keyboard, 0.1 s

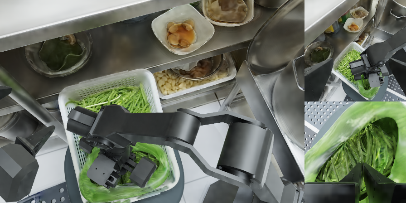R -94 753 114, -10 97 -23, -85 4 53, 2. L -177 374 130, 48 65 59, 77 1 -64, 85. Camera 718, -1 93 36, 100 1 0

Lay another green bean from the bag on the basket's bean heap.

R> f1 w1 x2
